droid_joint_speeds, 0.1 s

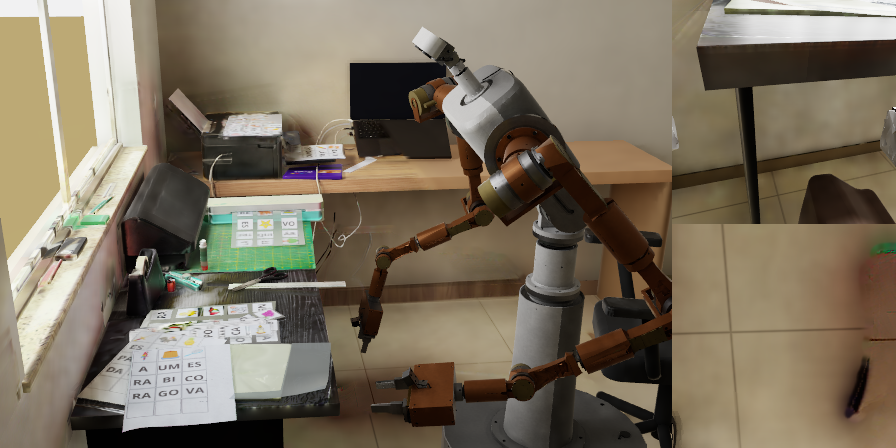R joints 116 -88 -69 -78 13 52 -8, 453 -436 -353, 22 1 -98, 1 -100 -1, 84. L joints 90 101 -95 -104 18 -19 -15, 506 424 -8, 96 -23 -16, -22 -97 4, 72. Base. Camera 686 1783 863, -6 -94 -34, -100 7 0

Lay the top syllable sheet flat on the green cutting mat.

[0.00, 0.00, 0.00, 0.00, 0.00, 0.00, 0.00, 0.00, -0.29, -0.09, -0.01, -0.25, -0.09, 0.06, -0.12, 0.22, 0.000, 0.000, 0.01]
